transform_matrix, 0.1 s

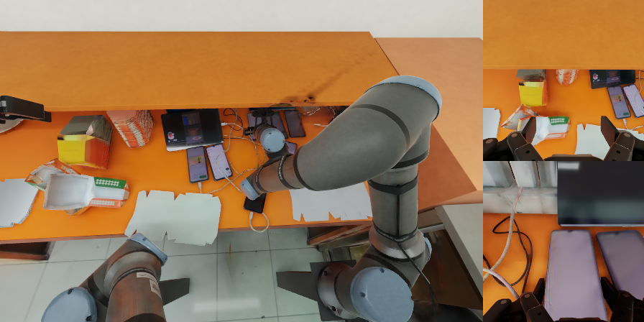R 663 -138 11, 72 4 -69, 5 -100 0, 77. L 375 414 429, 50 1 -87, 1 -100 -1, 87. Camera 71 -7 759, 48 -5 -87, -6 -100 3
right matrix: 0.692 0.054 0.720 0.663 0.037 -0.999 0.040 -0.138 0.721 -0.001 -0.693 0.011; gripper: 0.077
left matrix: 0.867 0.010 0.497 0.375 0.004 -1.000 0.013 0.414 0.498 -0.009 -0.867 0.429; gripper: 0.087

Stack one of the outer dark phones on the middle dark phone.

right matrix: 0.693 0.055 0.719 0.662 0.038 -0.998 0.040 -0.138 0.720 -0.001 -0.694 0.015; gripper: 0.062
